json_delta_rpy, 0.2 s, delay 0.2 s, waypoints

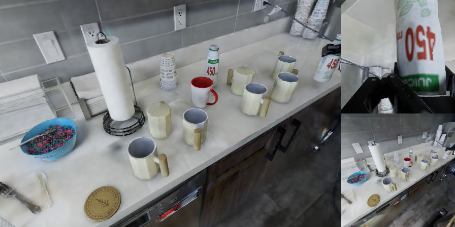R 512 -470 152, 59 -52 -62, 65 76 -1, 58. Camera 187 505 521, 67 -36 -65, -51 -86 -5

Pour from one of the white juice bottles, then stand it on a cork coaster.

{"arm": {"position": {"x": -1.2, "y": -3.0, "z": -0.9}, "rotation": {"roll": -0.3, "pitch": -0.2, "yaw": -0.1}, "grip": 0.20}}
